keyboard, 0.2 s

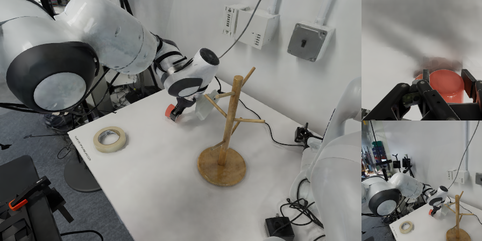R -16 609 711, -30 91 30, -53 10 -84, 47. Camera 631, 0 67 74, 100 0 0

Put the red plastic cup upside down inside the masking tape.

> a2 r18 w2 k1 x40
